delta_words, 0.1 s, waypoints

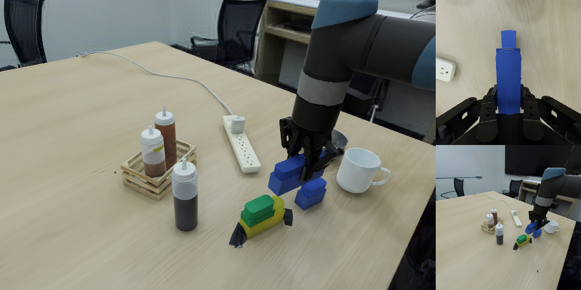R 176 342 414, -1 100 0, 52 1 -86, 29. Camera 473, 2 58 82, 100 -4 0

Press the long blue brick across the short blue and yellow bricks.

R right 3 down 33 tipaway 0 close 29
